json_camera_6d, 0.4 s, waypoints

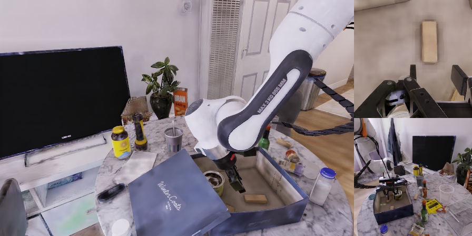R 224 234 650, 52 77 37, -6 46 -88, 50. Camera 583, -2 -90 -44
{"arm": {"position": [0.224, 0.234, 0.650], "rotation": [0.853, -0.437, -0.287, -0.061, 0.462, -0.885], "gripper": 0.050}}

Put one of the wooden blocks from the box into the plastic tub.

{"arm": {"position": [0.256, 0.288, 0.672], "rotation": [0.855, -0.438, -0.277, -0.061, 0.447, -0.892], "gripper": 0.050}}
